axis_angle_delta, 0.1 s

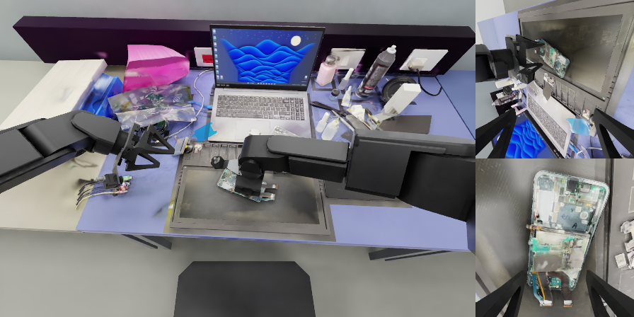R 468 -7 43, 0 1 -100, 97 -23 0, 67. L 484 216 165, -1 -77 -64, 1 64 -77, 86. Base. Camera 218 27 616, 50 0 -86, 0 -100 0

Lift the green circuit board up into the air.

right position: 0.2 0.1 -0.5; rotation: 0.21 -0.59 -0.78 0.3; gripper: 6.6
left position: 0.0 0.0 0.0; rotation: -0.81 -0.55 -0.20 0.1; gripper: 8.6
base: 0.0 0.0 0.0
